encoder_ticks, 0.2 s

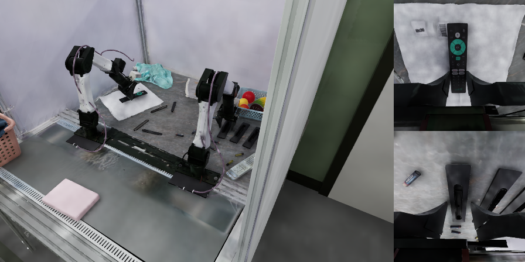R joints 1 110 71 -37 -1 -2, 365 -304 17, 25 1 -97, 4 -100 0, 61. L joints 10 99 58 -22 18 32, 369 337 35, 49 -23 -84, -44 -90 -1, 44. Camera -712 -644 902, 70 33 -64, 43 -90 0
2058,3298,2861,1625,2036,2027,61,2157,3171,2704,1803,2250,2416,44

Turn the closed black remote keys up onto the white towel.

2058,3299,2861,1628,2035,2025,62,2158,3175,2705,1800,2252,2416,0
